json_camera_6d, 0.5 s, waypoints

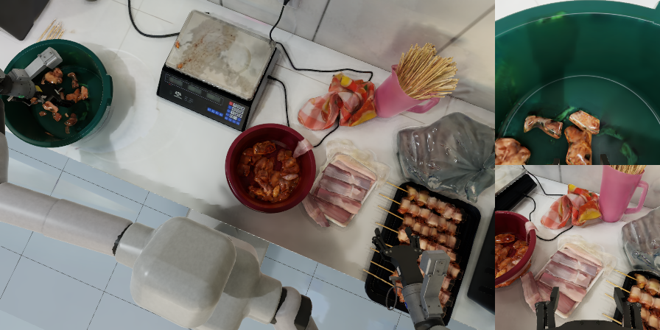R 372 174 790, -2 -72 70, 100 -2 1, 70. L -629 -238 1069, 22 -6 97, 61 78 -9, 53. Camera 1078, 0 -12 -99
{"right": {"position": [0.372, 0.174, 0.790], "rotation": [-0.003, -0.698, -0.716, 1.000, -0.018, 0.013], "gripper": 0.070}, "left": {"position": [-0.629, -0.238, 1.069], "rotation": [0.759, -0.617, -0.209, 0.613, 0.785, -0.092], "gripper": 0.053}}

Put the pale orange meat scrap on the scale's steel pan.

{"right": {"position": [0.372, 0.174, 0.790], "rotation": [-0.003, -0.698, -0.716, 1.000, -0.018, 0.013], "gripper": 0.070}, "left": {"position": [-0.619, -0.243, 1.080], "rotation": [0.760, -0.615, -0.209, 0.610, 0.787, -0.097], "gripper": 0.053}}
